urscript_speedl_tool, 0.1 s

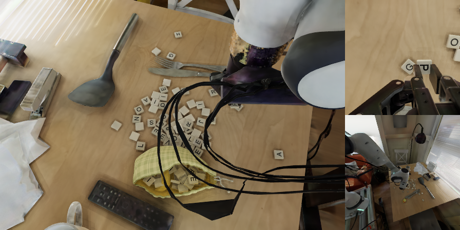R 139 490 288, 2 100 0, -100 2 3, 17. Camera 539, -1 89 45, 100 1 0

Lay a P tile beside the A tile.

speedl(in_tool([0.095, -0.103, 0.023, 0.00, -0.01, 0.04]), a=5)
rq_move(255)
